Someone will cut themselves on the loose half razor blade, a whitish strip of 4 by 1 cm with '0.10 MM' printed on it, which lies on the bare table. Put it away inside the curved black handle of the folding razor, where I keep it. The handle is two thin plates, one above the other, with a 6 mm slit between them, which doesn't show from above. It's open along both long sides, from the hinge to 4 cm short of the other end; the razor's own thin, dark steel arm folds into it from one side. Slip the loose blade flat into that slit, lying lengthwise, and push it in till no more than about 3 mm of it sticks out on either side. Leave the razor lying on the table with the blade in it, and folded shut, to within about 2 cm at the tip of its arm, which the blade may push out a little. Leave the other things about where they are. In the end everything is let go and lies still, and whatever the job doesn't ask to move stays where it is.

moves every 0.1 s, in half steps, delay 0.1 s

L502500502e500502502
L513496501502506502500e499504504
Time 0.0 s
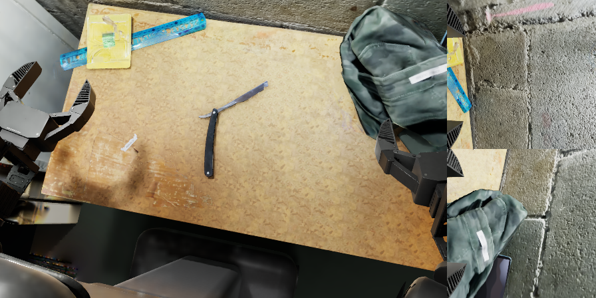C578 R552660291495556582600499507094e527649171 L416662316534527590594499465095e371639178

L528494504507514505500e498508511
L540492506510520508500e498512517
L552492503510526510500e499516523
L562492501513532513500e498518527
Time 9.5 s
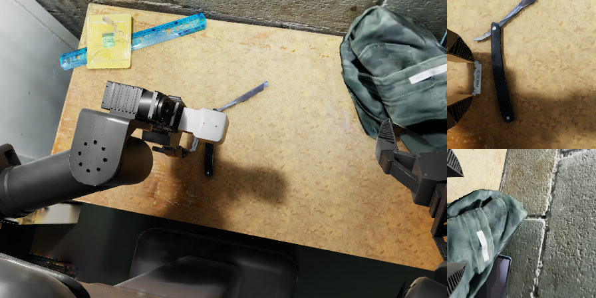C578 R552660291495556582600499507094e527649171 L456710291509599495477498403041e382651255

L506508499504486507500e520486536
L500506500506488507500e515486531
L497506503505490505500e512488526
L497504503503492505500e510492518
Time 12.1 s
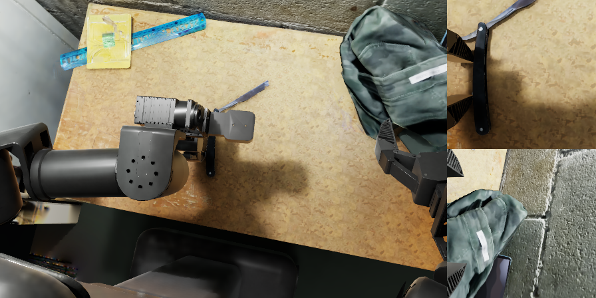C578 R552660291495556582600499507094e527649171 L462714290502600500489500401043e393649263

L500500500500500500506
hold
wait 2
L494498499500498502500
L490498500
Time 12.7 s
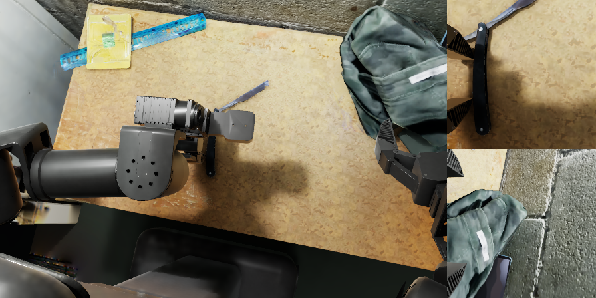C578 R552660291495556582600499507094e527649171 L462714290502600500490500401050e393648263

L490502502
L490504502
L496502499500500500480
L500502498500498500480
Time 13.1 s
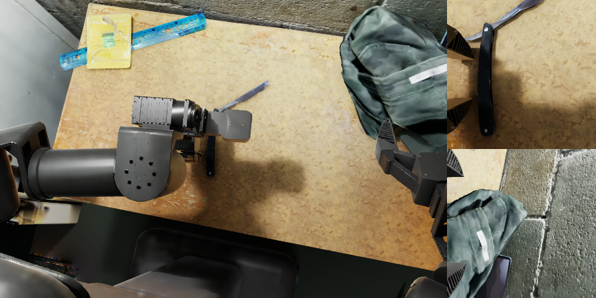C578 R552660291495556582600499507094e527649171 L460714291501600500490500400046e392648263

L504502499500500500484
L508502498500500500494
L512502497
L514500497
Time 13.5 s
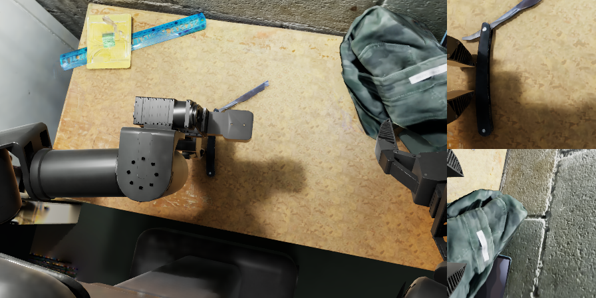C578 R552660291495556582600499507094e527649171 L462714290501600500491500400030e393648263

L506500501
hold
hold
hold
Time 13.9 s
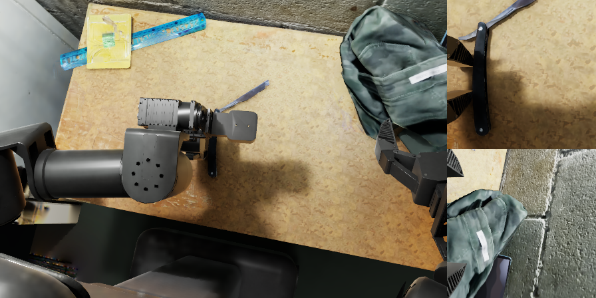C578 R552660291495556582600499507094e527649171 L463714290501600500491500400030e393649262

R474510514498496500460 L498496500499502488500
R451522527498494498460 L496492499497504476500
R460516521498494500460 L493494495496502482500
R457518520498494500460 L497490497498500482500
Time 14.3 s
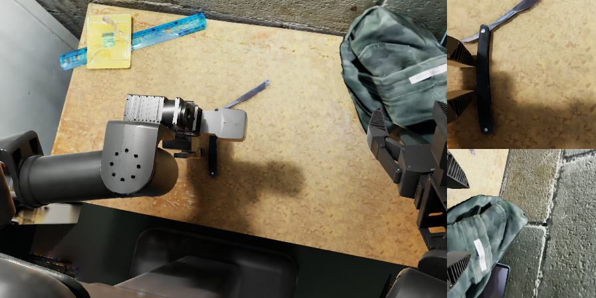C578 R545662294493557582599499510059e527650173 L462713290511599499489500401030e387651258

R449524528498494498460 L503484497497500476500
R434530533496490501460e517504521 L498482498496498474500
R435530533496490501464e522504524 L505484503496498474500
R441532531496490499477 L511488504496498474500
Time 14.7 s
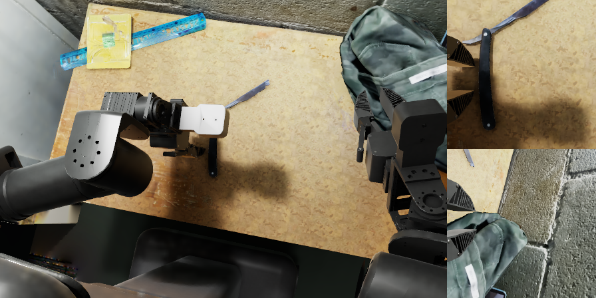C578 R535667300489559580599498515009e529651177 L463710291529596497488500401030e380652250

R437532532496490501491 L512488508496498474500
R439532532496492501500 L512492508496500474500
R439534532496492501500 L512496510499498476500
R439536532496492499500 L512498508497498476500
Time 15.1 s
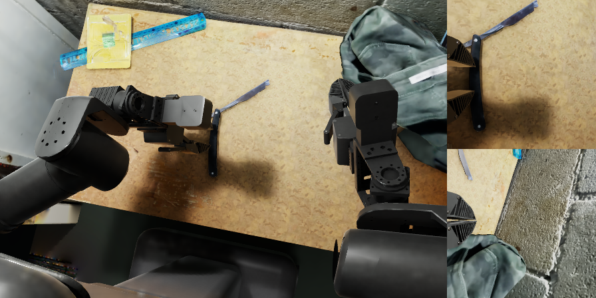C578 R523674307485561578598499520000e529653183 L466709292546589496489501401030e376654243

R441536531496492499500 L511500506497498476500
R439538530496490501500e505506534 L508504508497498476500
R441538531496492501500e507504533 L509508504496500474500
R447542528496492499500 L503508505497498478500
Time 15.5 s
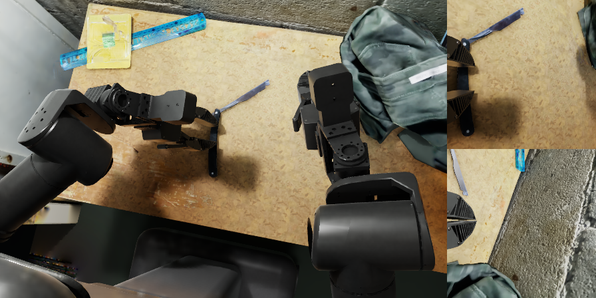C578 R511682313481563575597499526000e529654189 L470708294562578493488501401030e373655237

R445542529498490498500 L498508502496498482500
R447546528496492499500 L500506502497498484500
R448548526496492501500 L500508502498498490500
R451550527496492501500 L500506500
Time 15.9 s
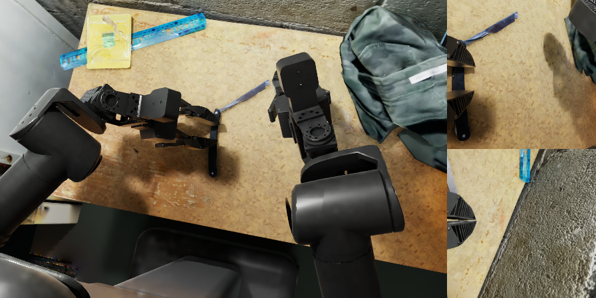C578 R501690319476565572595499532000e528655196 L470710294570571493489500401030e372655234

R454554524496492499500 L502504498
R470530515e507498521
R477530509498496498500e512498518 L500502498
R482536512498494498500 L500502500
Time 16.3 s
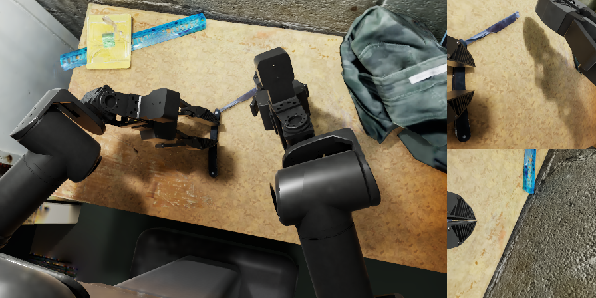C578 R494698322474566570594499535000e528656201 L470710294570571493489500401030e372655233

R476538511498494500500
R482530510 L500502500
R485522507498498500500
R489520505498496498500e509496514 L500502500
